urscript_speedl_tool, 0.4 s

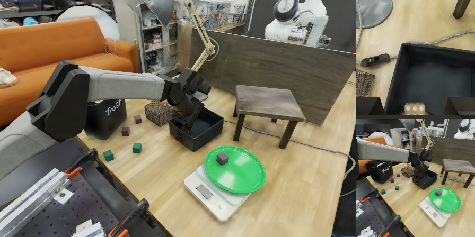R 32 438 549, 32 76 56, 79 11 -60, 26. Camera 473, 0 59 81, 100 0 0

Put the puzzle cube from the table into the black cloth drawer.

speedl(in_tool([0.001, 0.000, -0.001, 0.00, -0.01, 0.00]), a=5)
rq_move(111)
